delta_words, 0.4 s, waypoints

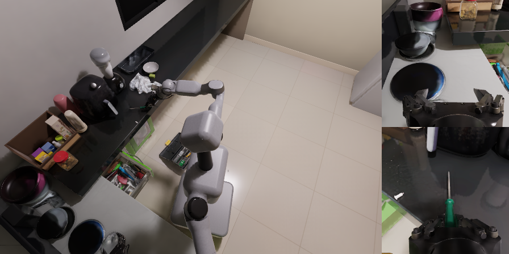R -370 1226 947, -70 71 -9, -13 0 99, 18. L -435 1197 18, -64 58 50, 60 -3 80, 88. Camera 1253, 0 85 53, 100 0 0

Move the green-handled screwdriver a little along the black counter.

R left 22 down 2 away 15 tipaway 0 close 18
